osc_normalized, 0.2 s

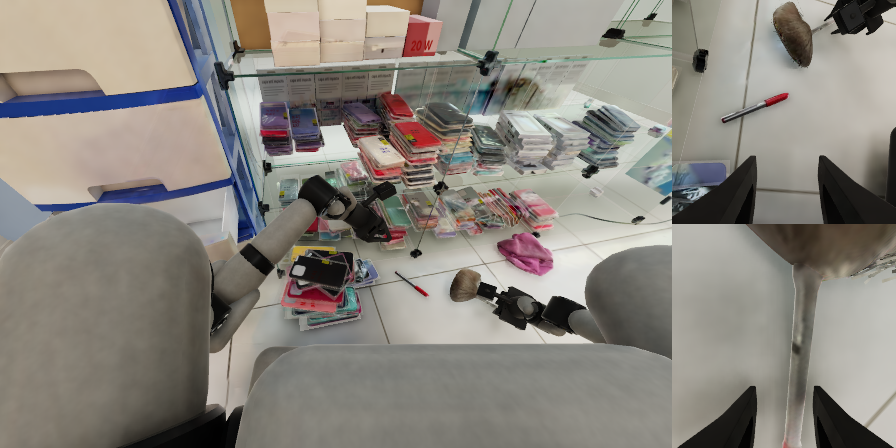R 388 -449 4, 38 -2 -93, 80 -50 34, 30. L 478 -69 256, 0 -74 -67, -92 -26 29, 33. Base. Camera 66 60 727, 69 0 -72, 0 -100 0

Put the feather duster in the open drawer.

[0.005, 0.004, -0.019, 0.003, 0.002, -0.001, 0.33, 0.000, 0.000, 0.000, 0.000, 0.000, 0.000, 0.24, 0.000, 0.000, 0.000]
